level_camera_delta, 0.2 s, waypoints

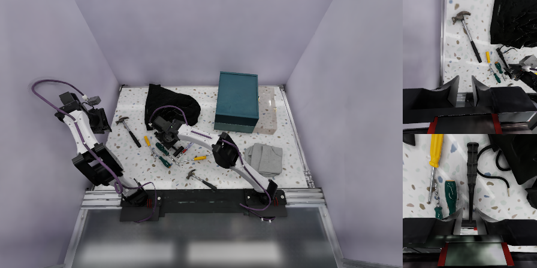R -179 935 460, -35 90 27, 63 1 78, 33. L -462 769 457, 2 90 44, 97 -12 20, 30. Camera 964, 0 87 49, 100 0 0

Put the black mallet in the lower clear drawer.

R499507507502502501499 L500500500
